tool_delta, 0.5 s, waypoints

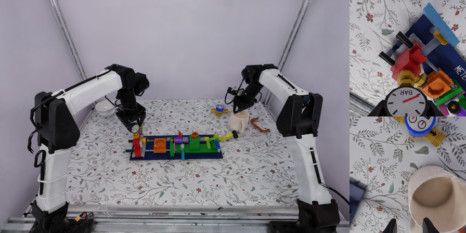R 315 534 677, -20 96 19, 87 8 49, 28. L -180 491 519, 1 100 0, 71 -1 70, 44. Camera 660, -1 64 77, 100 2 0

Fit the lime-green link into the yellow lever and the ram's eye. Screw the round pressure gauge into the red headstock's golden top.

R500500500500500500501 L499498507501500635494
